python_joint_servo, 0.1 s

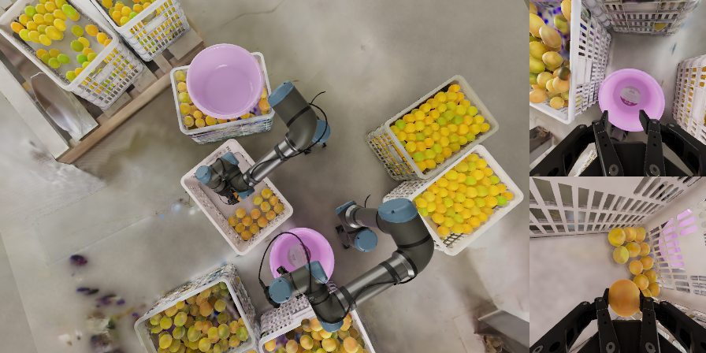R joints -74 -111 -99 -66 120 -170, 545 -150 142, -24 47 -85, -1 87 49, 53. L joints -84 -85 -91 -102 107 -13, 424 290 369, -12 27 -95, 28 -91 -30, 62. Camera 403 -102 1473, -4 -7 -100, -93 37 1
right.servo_j([-1.299, -1.939, -1.725, -1.151, 2.100, -2.966])
right.gripper.move(0.053)
left.servo_j([-1.473, -1.477, -1.582, -1.778, 1.872, -0.230])
left.gripper.move(0.062)

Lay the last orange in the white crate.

right.servo_j([-1.221, -1.995, -1.789, -1.061, 2.118, -3.037])
right.gripper.move(0.013)
